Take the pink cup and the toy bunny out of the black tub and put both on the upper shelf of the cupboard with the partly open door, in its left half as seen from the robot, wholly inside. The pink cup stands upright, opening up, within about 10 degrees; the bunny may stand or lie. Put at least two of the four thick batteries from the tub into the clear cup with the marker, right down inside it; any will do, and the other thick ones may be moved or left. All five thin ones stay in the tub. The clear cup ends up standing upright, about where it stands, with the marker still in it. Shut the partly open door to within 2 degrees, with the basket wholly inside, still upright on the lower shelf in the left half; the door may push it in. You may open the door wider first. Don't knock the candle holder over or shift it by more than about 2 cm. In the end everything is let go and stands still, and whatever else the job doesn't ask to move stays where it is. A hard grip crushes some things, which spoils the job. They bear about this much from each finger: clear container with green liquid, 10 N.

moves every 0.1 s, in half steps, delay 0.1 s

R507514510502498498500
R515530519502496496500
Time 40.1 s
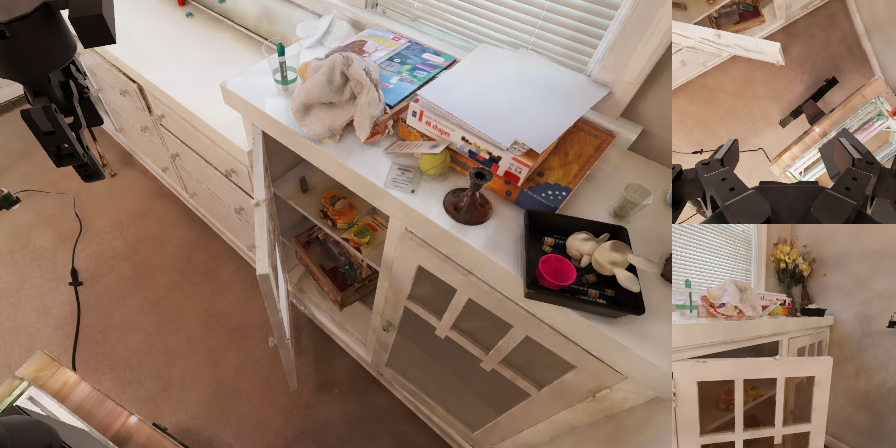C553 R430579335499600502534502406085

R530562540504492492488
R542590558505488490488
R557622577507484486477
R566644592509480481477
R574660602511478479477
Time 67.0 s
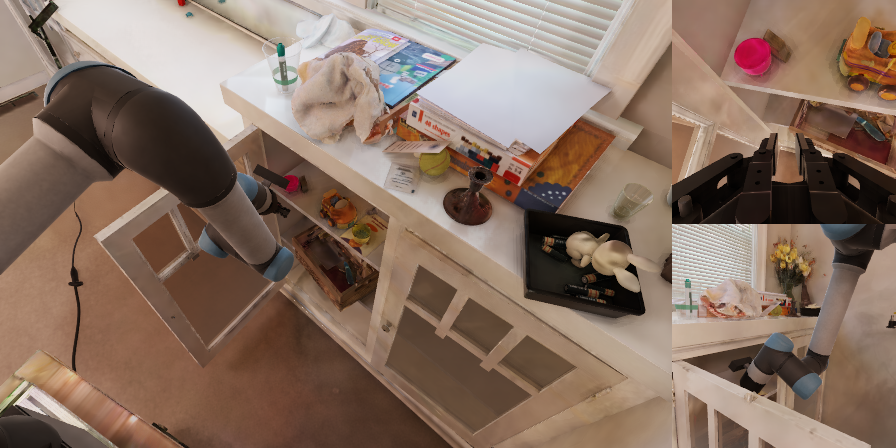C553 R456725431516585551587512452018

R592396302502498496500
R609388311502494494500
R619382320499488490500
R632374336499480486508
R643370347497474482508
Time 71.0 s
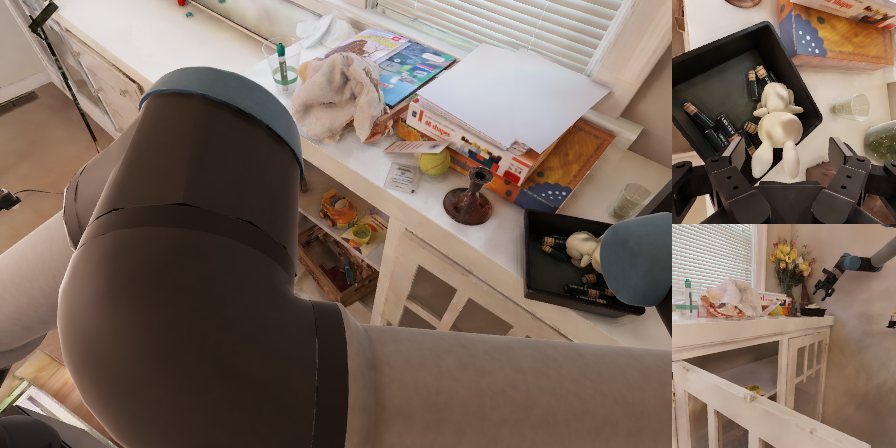C553 R607621330516584552567452556075

hold
hold
hold
R498500504
R498500504
R498500504
R498500504
R498500504
R498500504
R498500504
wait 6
R501514510
R505528516
R510556525
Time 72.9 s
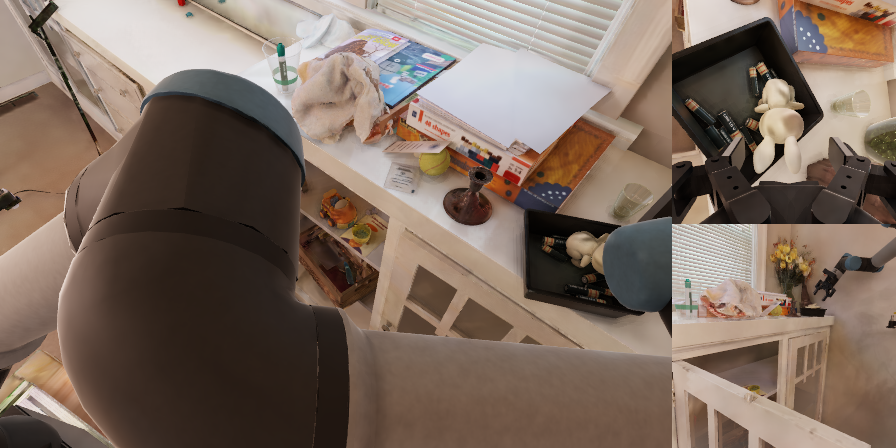C553 R608622329516584552567452556075

R514580535
R514586539500500498500
R514584539
R514576537
R514570535
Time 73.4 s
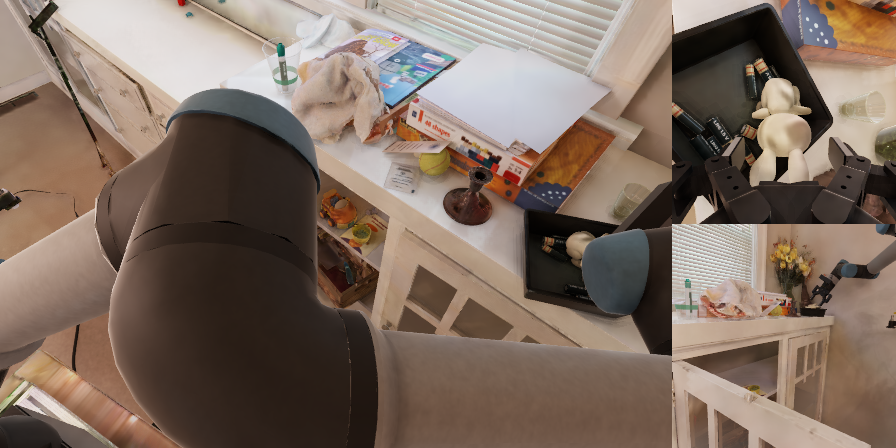C553 R609633335517584552567451556075

R512558531
R512550527
R507534520
R505522514
R504514508500500500460
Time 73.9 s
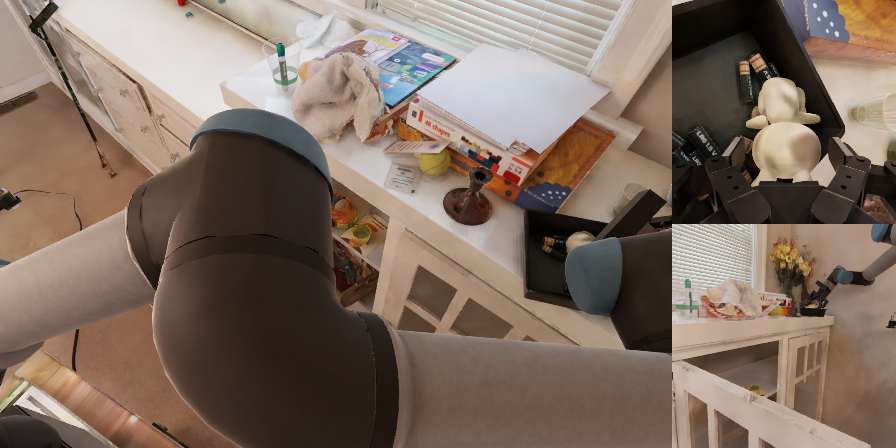C553 R611640338517583552567451556075

R502508504500500500460
R502506502500500500460
R502504500
R502488500500500500460
R500476500500500500460
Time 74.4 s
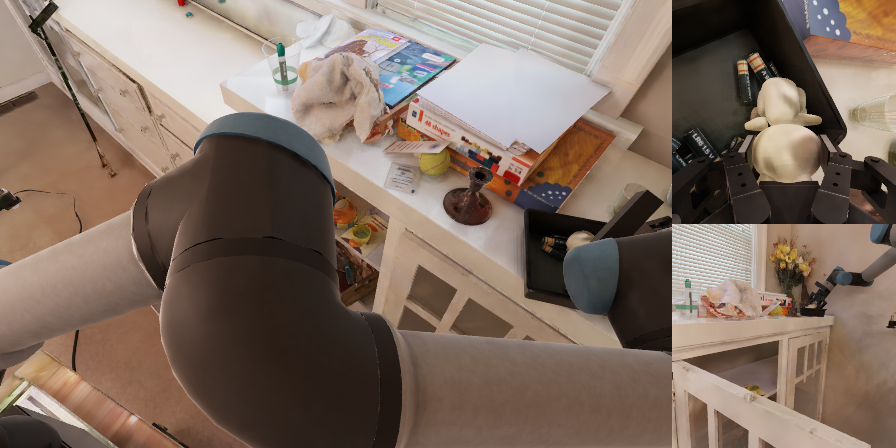C553 R611641339517583552567451556054

R498454500500500500460
R496436498500500500460
R488414497
R482400493
R475396491
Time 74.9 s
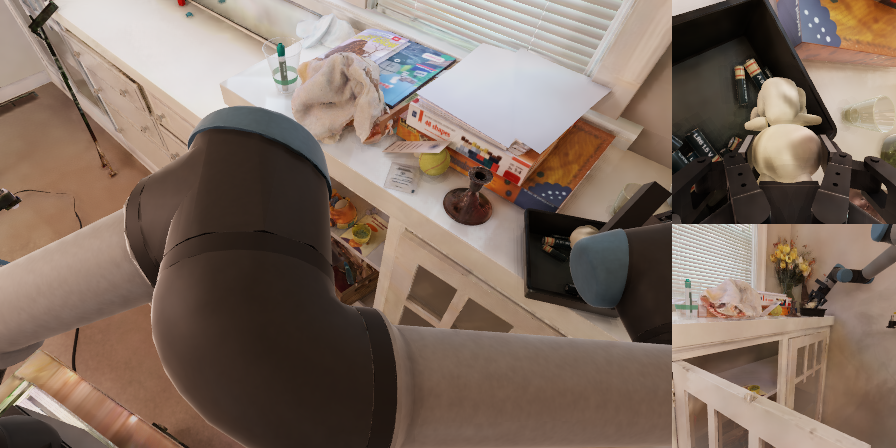C553 R611635339517584552567451556054

R469400488
R471416488
R475432487
R483452489
R489466489
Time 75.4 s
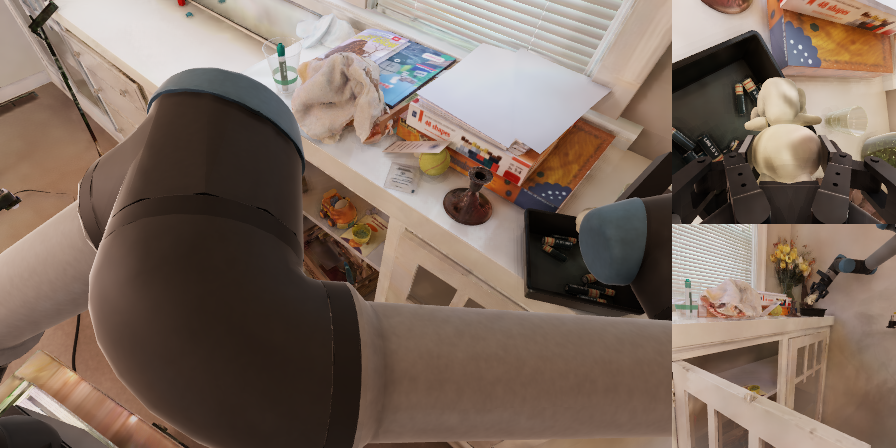C553 R607623339517584552567451556054

R495476488
R497482490
R499486490
R499488490
R501490490
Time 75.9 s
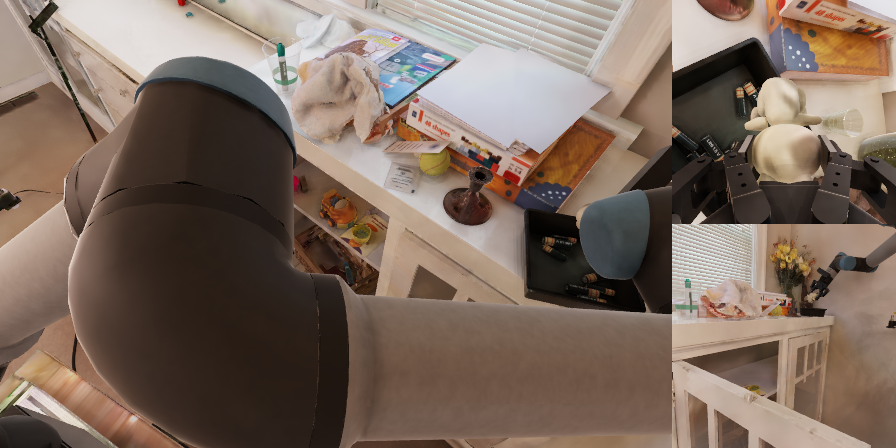C553 R606621339517584552567451556054

R501492490
R501494490
R502498492
R502500496
hold
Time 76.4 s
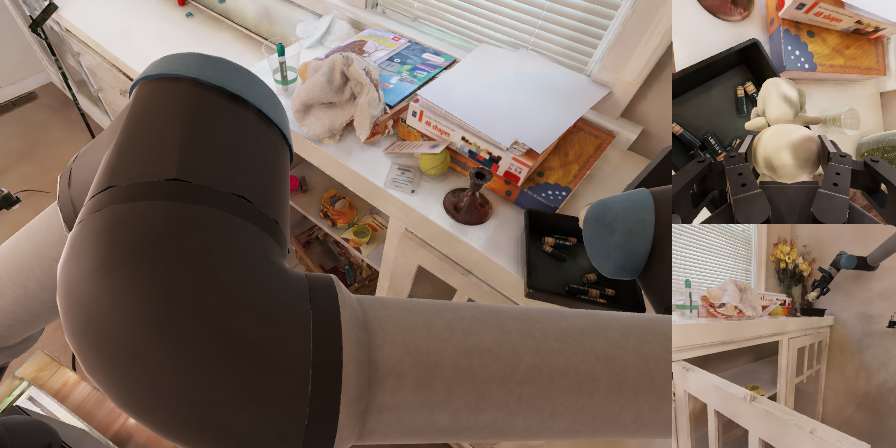C553 R606619338517583552567451556054

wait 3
R482504495
R463504488
R424506473
R391506459
R352506445
